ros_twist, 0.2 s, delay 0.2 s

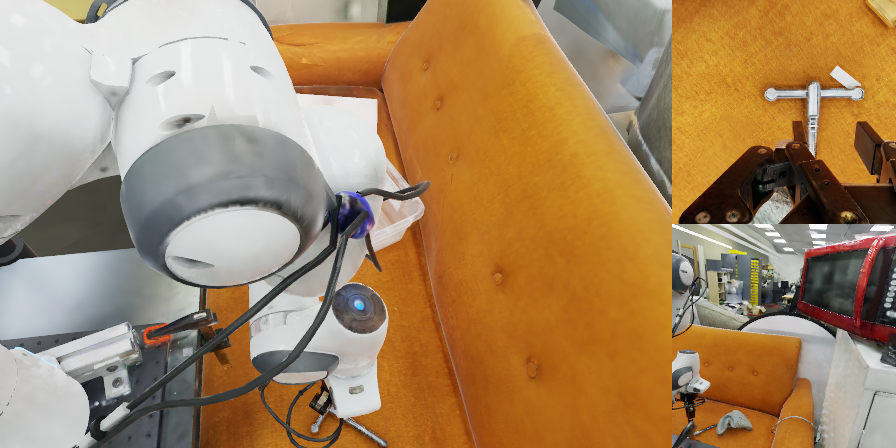R 390 76 126, -9 3 -100, 64 77 -3, 41. Camera 360 -199 984, 7 60 -79, 99 -12 0

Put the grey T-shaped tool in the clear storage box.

twist: {linear: {x: 0.001, y: -0.014, z: -0.024}, angular: {x: 0.00, y: 0.00, z: 0.00}}
gripper: {position: 0.042}
